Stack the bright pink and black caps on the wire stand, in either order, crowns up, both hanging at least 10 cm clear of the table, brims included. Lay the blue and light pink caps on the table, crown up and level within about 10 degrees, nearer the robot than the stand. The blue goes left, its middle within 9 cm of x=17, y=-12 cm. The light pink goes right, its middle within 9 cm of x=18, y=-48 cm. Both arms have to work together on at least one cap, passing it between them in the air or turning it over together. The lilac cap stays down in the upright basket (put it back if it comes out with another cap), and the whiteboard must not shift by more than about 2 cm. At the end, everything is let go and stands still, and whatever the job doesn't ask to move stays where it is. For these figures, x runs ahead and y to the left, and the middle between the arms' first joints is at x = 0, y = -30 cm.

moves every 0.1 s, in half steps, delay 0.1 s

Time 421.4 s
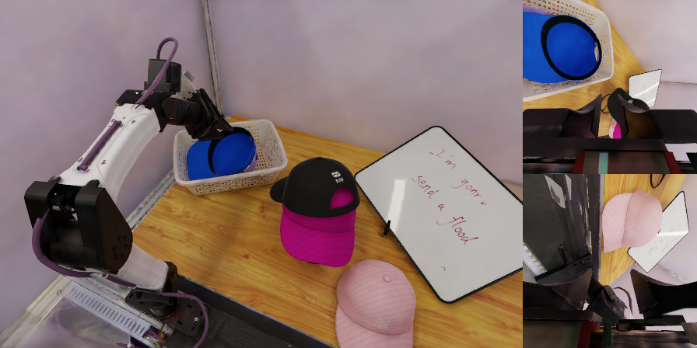C547 R555660262518569571518427566080 L475618396548560564577436502027

L526558539527524552500
L523558538524524551500
L525556537526524550500
L525554537526524550500
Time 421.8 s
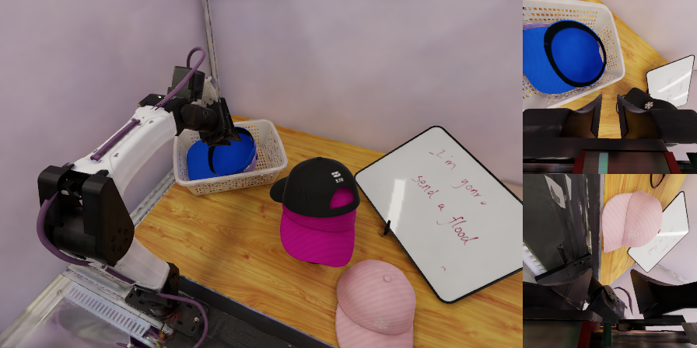C547 R555660262518569571518427566080 L480627398542566562589455487027

L527556538526524550500
L527552536526524550500
L525546537524522546500
L517536534522518536500
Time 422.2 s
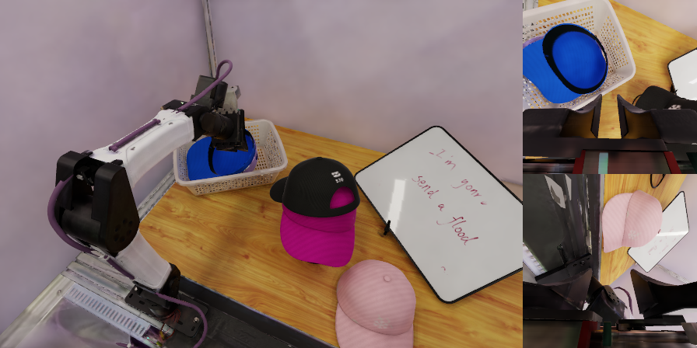C547 R555660262518569571518427566080 L485636400535571561593477472027

L514528533520514531500
L513524529517512525500
L514520529517510523500
L515520524515510520500
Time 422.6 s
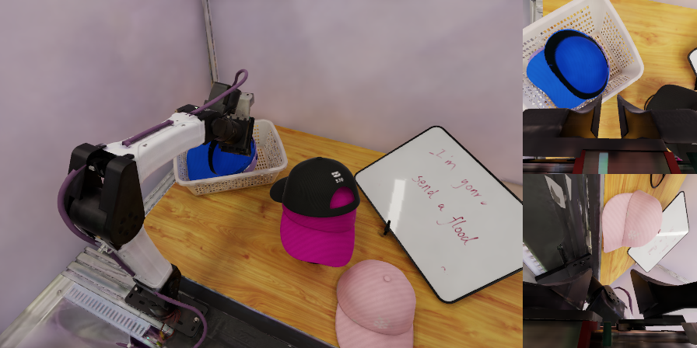C547 R555660262518569571518427566080 L486640402531572562593491464027

L515518524512508519500
L513512520510506513500
L514512522510506513500
L516510522512506512500
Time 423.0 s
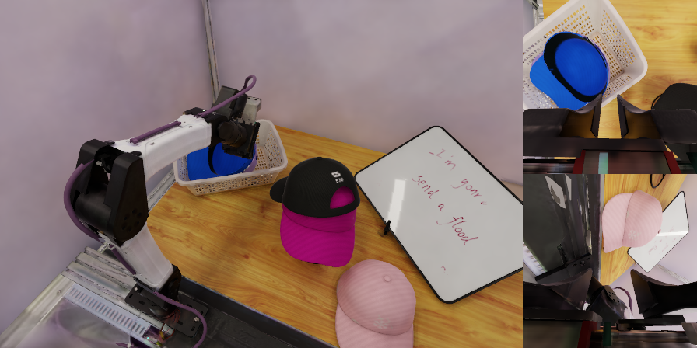C547 R555660262518569571518427566080 L487643402528573562592498461027

L516508522511506510500
L515504520509504507500
L510504518509502505500
L510502518508500503500
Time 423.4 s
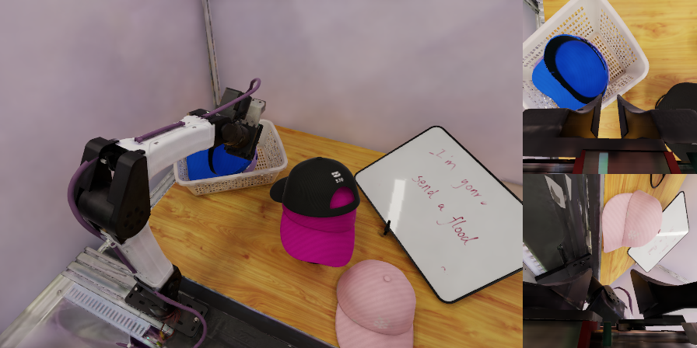C547 R555660262518569571518427566080 L488644403527573563591502459027

L509500516507500501500
L511502515507500501500
L509502511
L506502508
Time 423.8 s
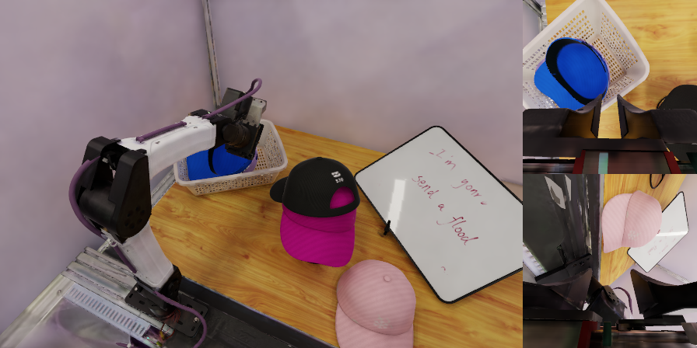C547 R555660262517569571518427566080 L488644404527571565591503459027

L502500506
hold
hold
hold
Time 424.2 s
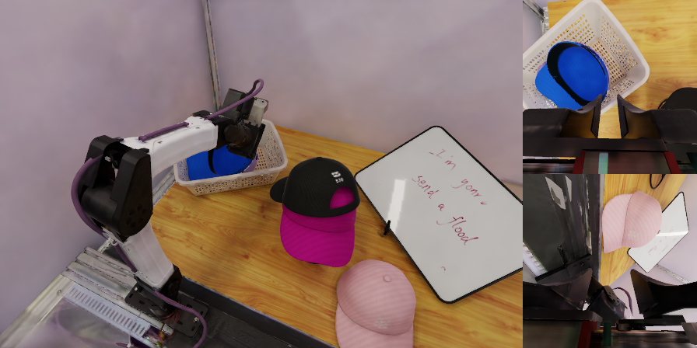C547 R555660262517569571518427566080 L489644405527570566591504459027

hold
L493512499497506499500
L488522498497512499500
L491534508497512499500
L496534515497510497500
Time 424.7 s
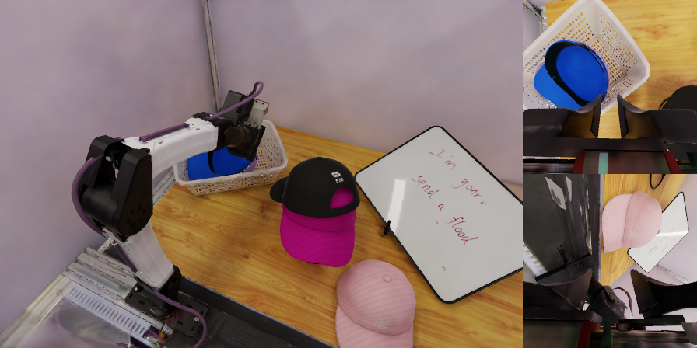C547 R555660262517569571518427566080 L488647404528572564590505456027

L502520519500508496500
L506516519500506496500
L507512517500504496500
L506510519
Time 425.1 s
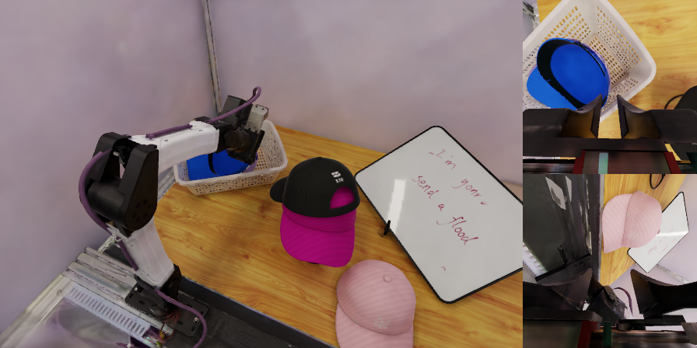C547 R555660262517569571518427566080 L489650407529572563588505453027

L506510519
L505504517
L503500518502500495500
L504498520504500494500
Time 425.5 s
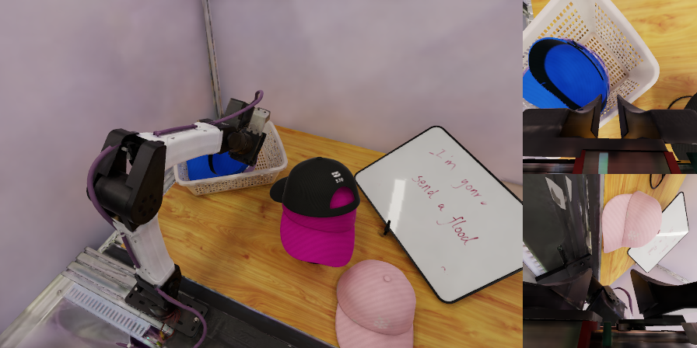C547 R555660262517569571518427566080 L489654408529573562588505453027

L503494518504500494500
L503494516502500495500
L500492511
L499490509
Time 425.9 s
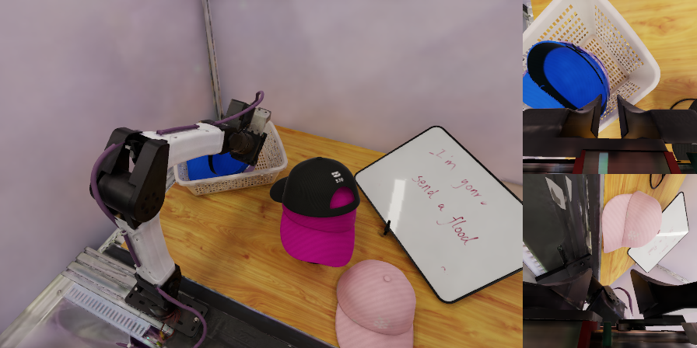C547 R555660262517569571518427566080 L490655409529572563588505453027

L499488509
L499488509
L499488509
L501488508
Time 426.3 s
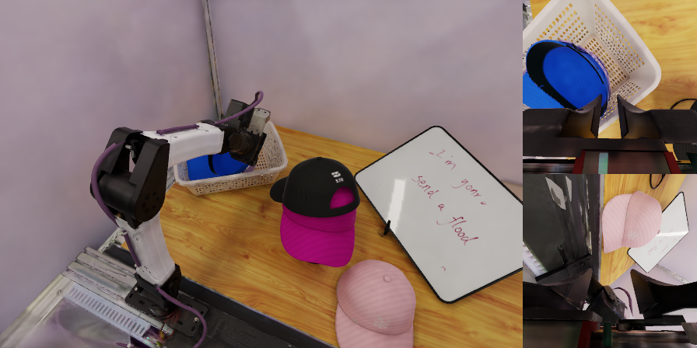C547 R555660262517569571518427566080 L490655410530572562588504453027

L503488507
L504490505
L503494503
hold
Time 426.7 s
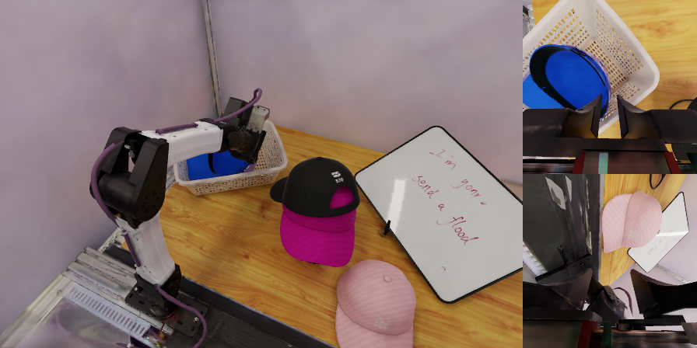C547 R555660262517569571518427566080 L490653410531571563588503453027

hold
L500502500500500500472
L499502498500500500472
L499502498500500500482
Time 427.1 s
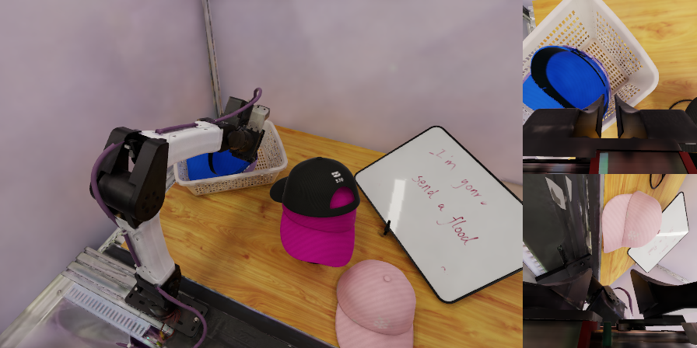C547 R555660262517569571518427566080 L490653411531571563588503453002

L500504496
L500504496
L500504496
L500504496
L500504496
L501496497
L501488497
L504464498
L506440498
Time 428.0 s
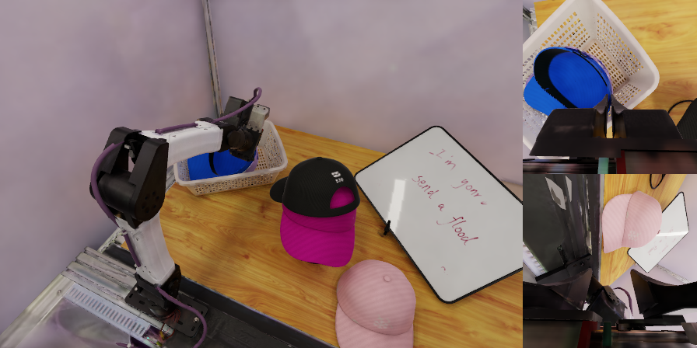C547 R555660262517569571518427566080 L490653411531571563588503453002

L507412497
L507394495
L503380488
L501374478
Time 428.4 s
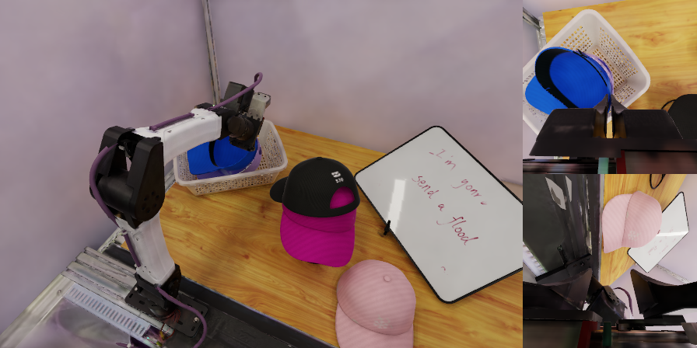C547 R555660262517569571518427566080 L491640413532570564588503453002

L499398472
L497422468
L494460470493500505498
L493480475495500504498
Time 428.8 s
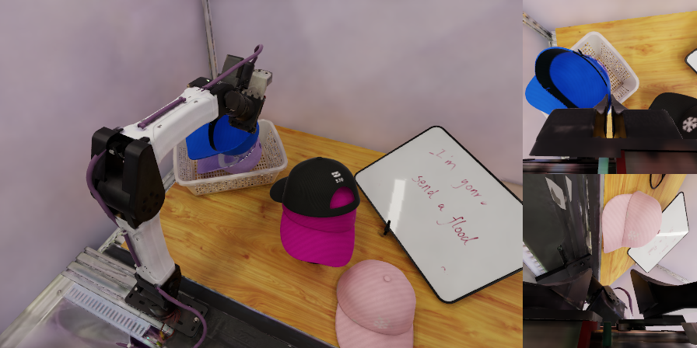C547 R555660262517569571518427566080 L492627411532570564588502453002

L495484483
L499484487
L500480489
L501480491
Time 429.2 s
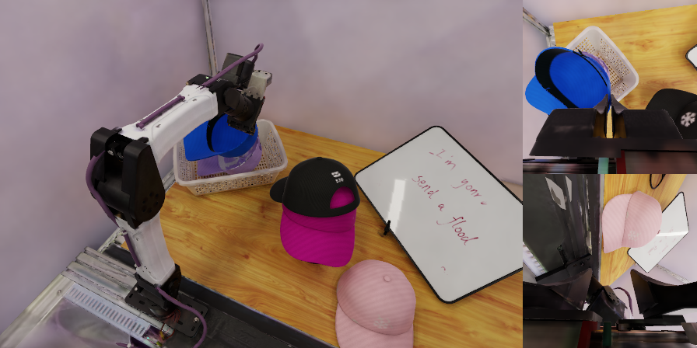C547 R555660262517569571518427566080 L491628410532572562588502453002

L499480492
L498478496
L497478499
L498482501
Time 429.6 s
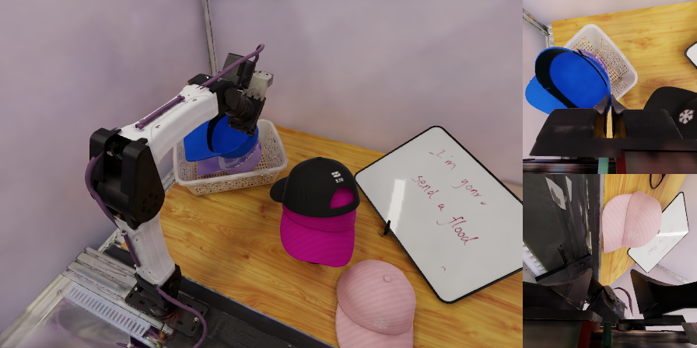C547 R555660262517569571518427566080 L492626409532572562588502452002

L498492501
hold
L499506503
L501506502
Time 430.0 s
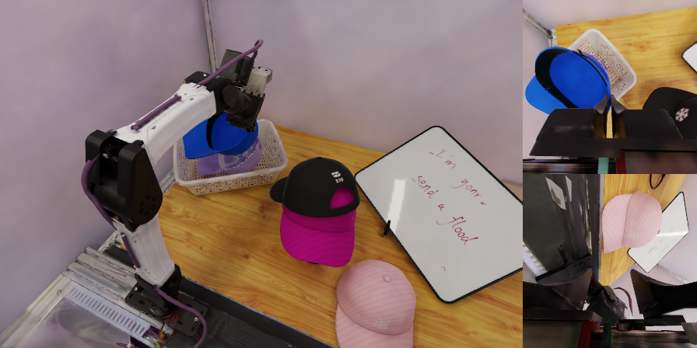C547 R555660262517569571518427566080 L491624409532571563588502453002

L501506502
L501506502
L501506502
L501506502
L501506502
L501506502
L501506502
R495496509502502504476 L497500499497496497498
R489492516503502507476 L495494498493494494498
R473480533509502516481 L483480492486490482498
R458470549513504525500 L475466487480484474498
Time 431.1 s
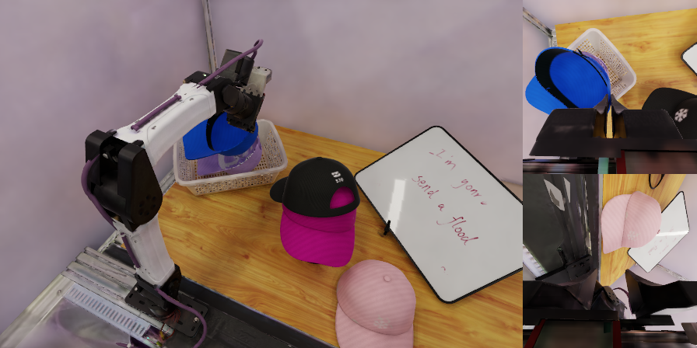C547 R555660263516569571521427565057 L491624408532571563589500454002

R444462561518504531500 L467456484476480465498
R438456568522502536500 L463452479472478460498
R433454572524500535500 L466452471468478455498
R432454575527500536500 L470448465467480453498
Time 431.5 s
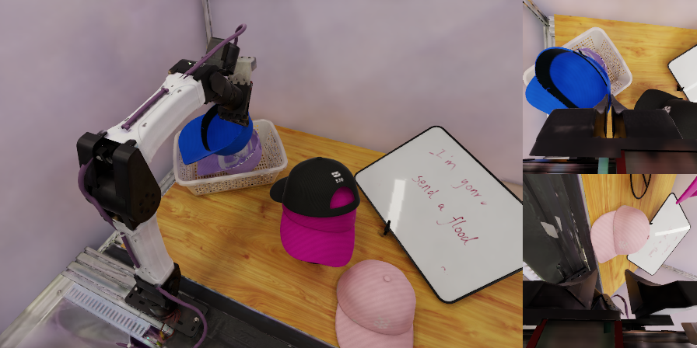C547 R548654272509566575537428559056 L486617408536571560592482466002

R428452576527500536500 L473448464466480451498
R426452575527500538500 L477450462466480451498
R424448576527500538500 L479454461466482451498
R421446575528500540500 L483458461465482450498
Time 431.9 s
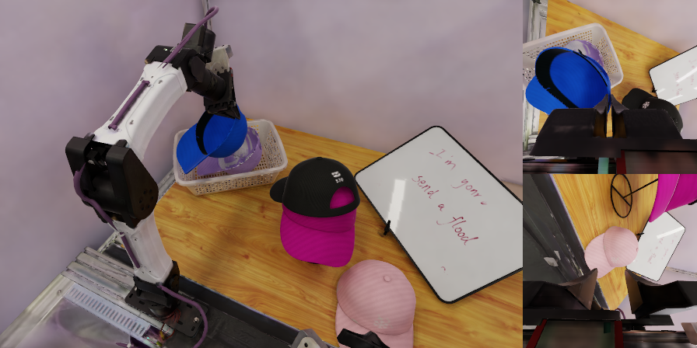C547 R540649282501559581551430550056 L481610406544570556589459481002

R422444577529500542500 L484460463465484450498
R420442578530502544500 L488462466465484450498
R418440579530502544500 L492462466465484450498
R420440578528504545500 L496464469465484450498
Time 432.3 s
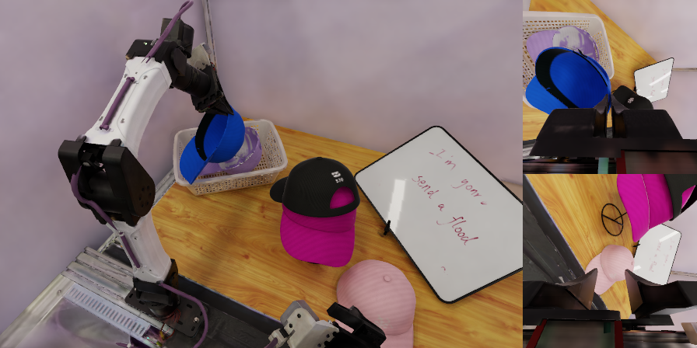C547 R532643292494549587563435542056 L477606404552568552580440498002

R420440578528504545500 L498470470464484448498
R420440578529504546500 L496470471464484448498
R420440578529504546500 L497472473464484446498
R420440578529504546500 L496476471464486446498
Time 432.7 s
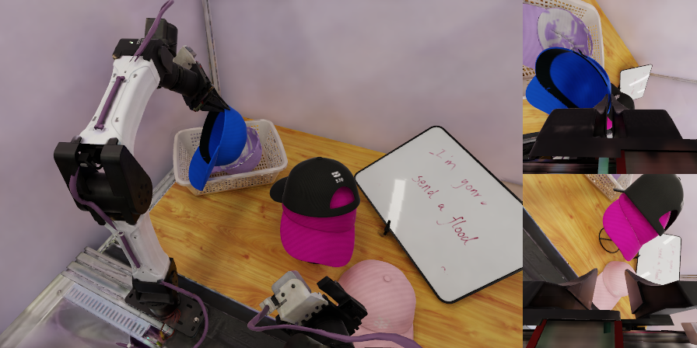C547 R523636302488538592576444533056 L475603403560563549565426516002

R422438577529506546500 L497480468462486447498
R420436578528504549500 L498478470464486446498
R419432576528504551500 L500474474466486445498
R419426576529504553500 L499472477467486444498
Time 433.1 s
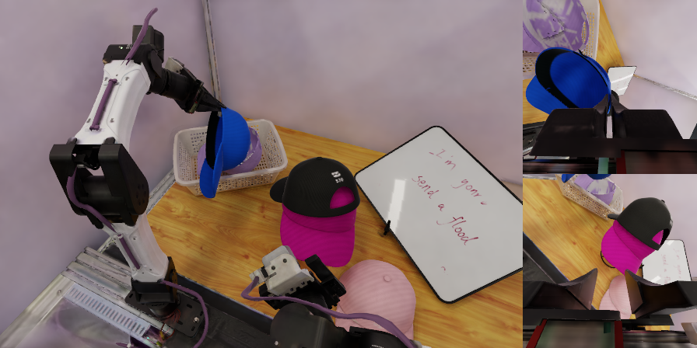C547 R515632313488526596585454524056 L473602401567558546547419535002

R419422576530502555500 L498470479467484444498
R419422576529502553500 L496468480469484444498
R425424574529500553500 L496468480470486445498
R429426568528498549500 L496468480472488449498
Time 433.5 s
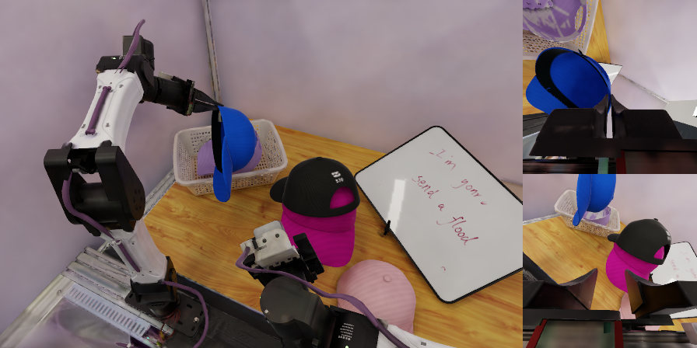C547 R506625323489513599594469515056 L472601400574550546524417551002

R440436554524496542500 L497468484477492456498
R448440546522496536500 L497474484479494461498
R454446539519494533500 L497478484482496464498
R459452535517494530500 L497482484484496468498
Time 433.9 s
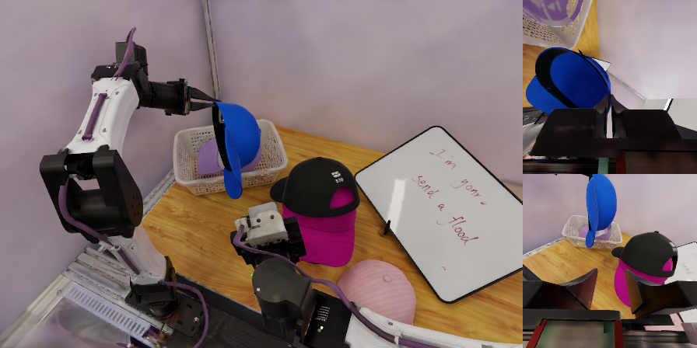C547 R500620330490504599598482510056 L471598399577543547508420559002

R463460531516494526500 L497482484486498471498
R468466527514494522500 L499482483489500474498
R470468522512494519500 L499484483491500478498
R473470523512494517500 L497488484489500481498
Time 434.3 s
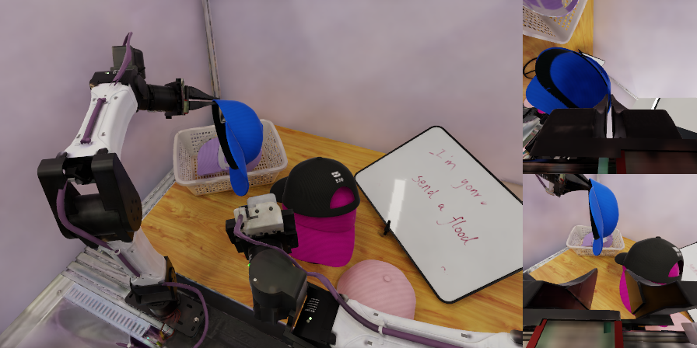C547 R497617333491500600599488508056 L470597399579539548500422563002

R473468523512494517500 L497488484489502481498
R473470523512494517500 L497490484489502481498
R476476519511494515500 L497492484490502482498
R478478516510492513500 L499494483493504483498
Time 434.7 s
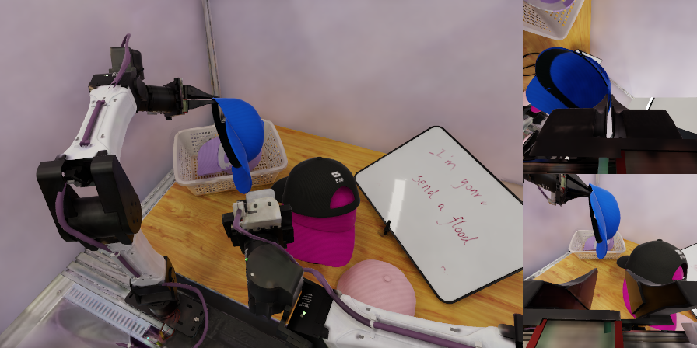C547 R495615335492497600599492507056 L470596399579537549495424565002

R481480512509492511500 L499492483494504487498
R483480512508492509500 L500494485496504486498
R482482510508492508500 L500496485495506489498
R482484510508492508500 L500496485496506491498
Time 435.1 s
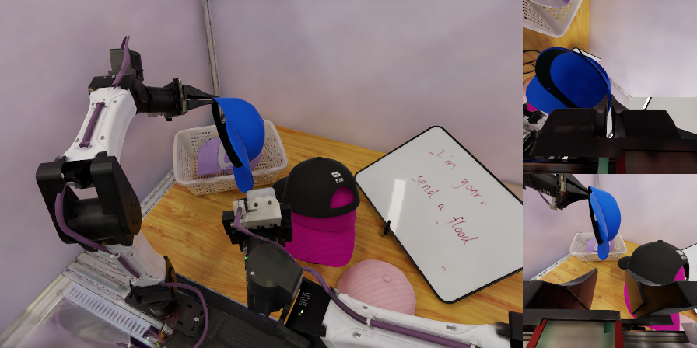C547 R495615335492496600600494508056 L470596398580535548493425566002

R484486509507492506500 L500494489498504494498
R489488505504494505500 L501498493
R492490501 L502502495
R496492500 L501502497
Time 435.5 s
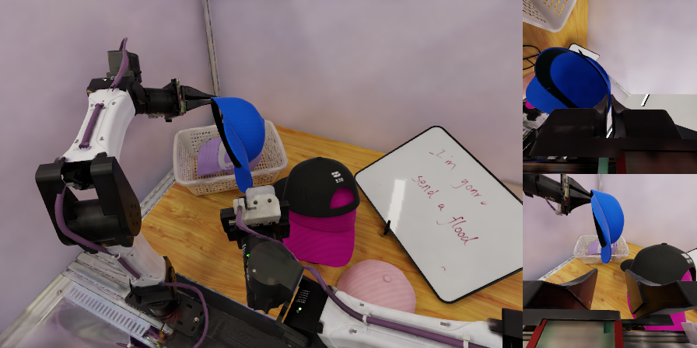C547 R493613336489493599599496510056 L470595398582533547492425566002

L501504497
L499504498
R502504499
R502504499
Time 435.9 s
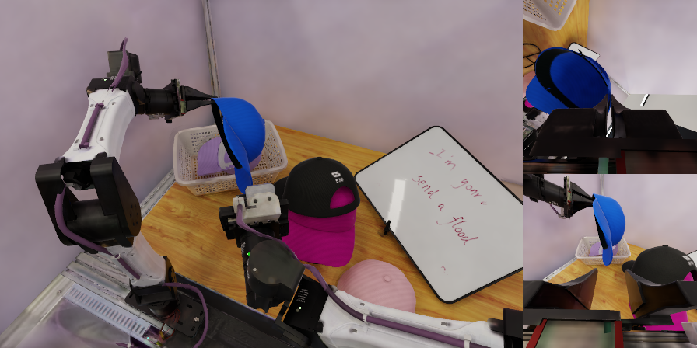C547 R493612337489493599599497511056 L470595397582533546492426567002

R502504499
R502504499
R502504499
R502504499
R502504499
R502504499
R501500513
R500494524498500496500
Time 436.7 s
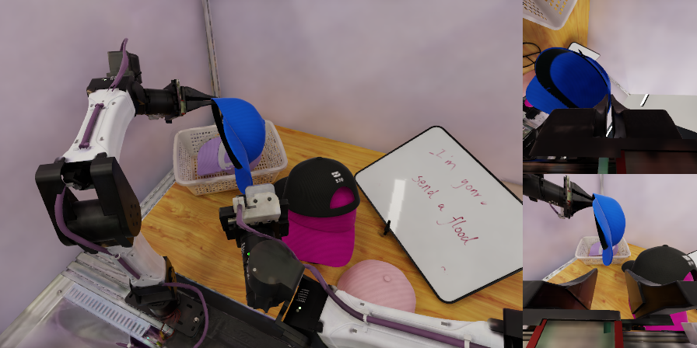C547 R493613337489493599599497511056 L470595397582533546492427567002

R496486545498498494500
R492484558498496494500
R489490550498494494500
R488500542496492495500
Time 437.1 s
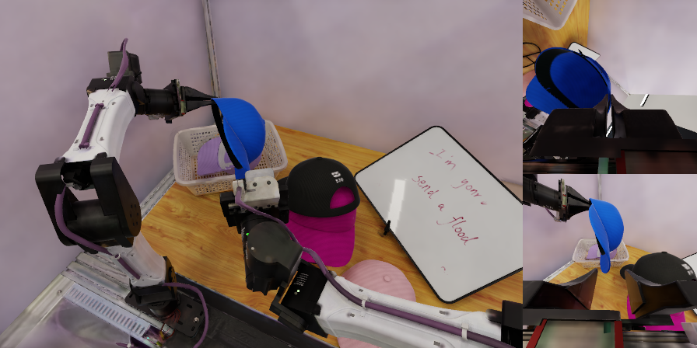C547 R494609344490493599599496509056 L470595397582533546492427567002

R484506533496492495500
R485504530497492499500
R486502528
R490502522
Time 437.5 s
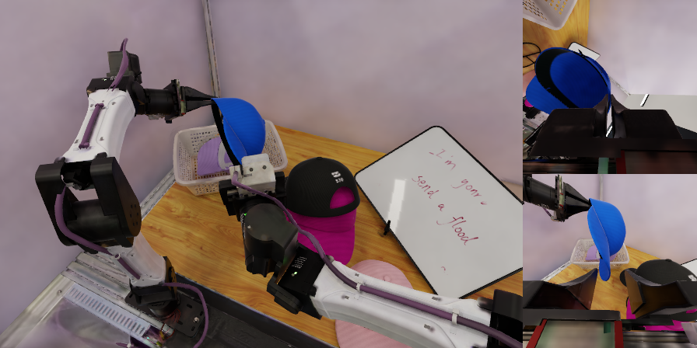C547 R492610349488495599599493511056 L470595397582533546492427567002

R489500520
R489498520
R490496522
R491498519
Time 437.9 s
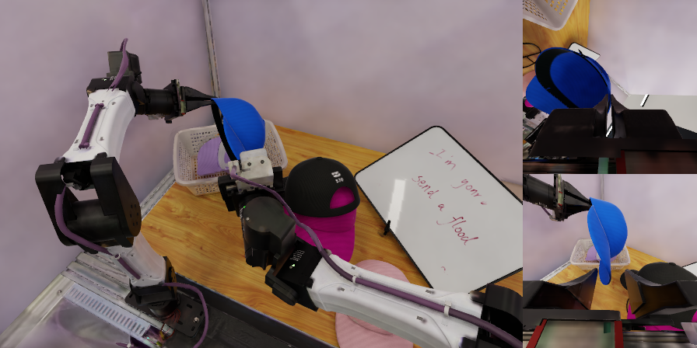C547 R492610352487495599599492512056 L470595397582534547492427567002

R493498514502498504484
R494498507502498504484
R495498504502498504488
R495496504
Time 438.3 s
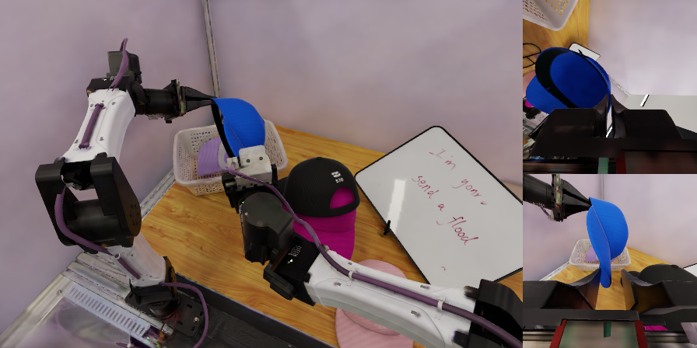C547 R491610353487496599599492512041 L470595397582534547492426567002

R494494502
R496496502
R496494502
R499494503502500504460
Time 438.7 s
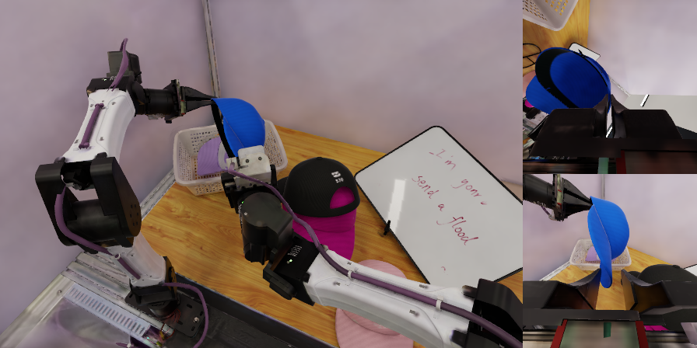C547 R491611353487496599599492513041 L470595397582534547492426567002

R501494502502500504460
R501496502499500503473
R500496500
R500496500499500503495
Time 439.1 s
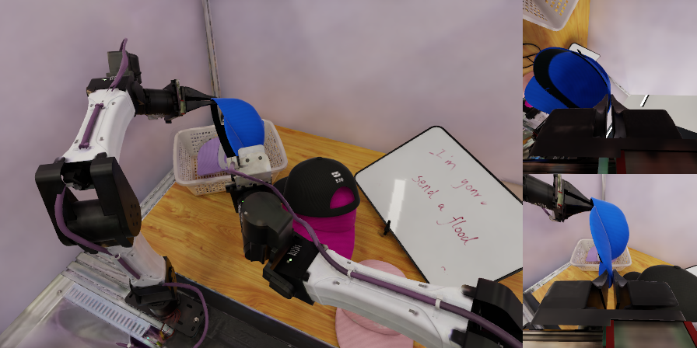C547 R491610354486495599599492513006 L470595397582534547492426567002

R500496500501500502495
R500496500
R500496500
R502496499
R500496500
R500496500
hold
hold
R500496500
hold
R500496500
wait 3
L500500500502500499540
L500500500502500499540
L500500500499500498536
L502502499499500498506
